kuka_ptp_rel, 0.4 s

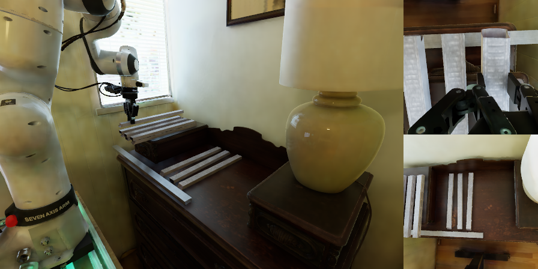R joints -4 18 49 -118 -12 125 54, 402 388 182, -11 -1 -99, 3 100 -1, 32. Camera 5 -563 463, 64 69 -35, 73 -68 -1

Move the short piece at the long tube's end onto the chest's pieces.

PTP_REL {A1 0.10, A2 0.70, A3 -0.10, A4 -0.49, A5 -1.23, A6 0.94, A7 0.88}
GRIP(0.0)
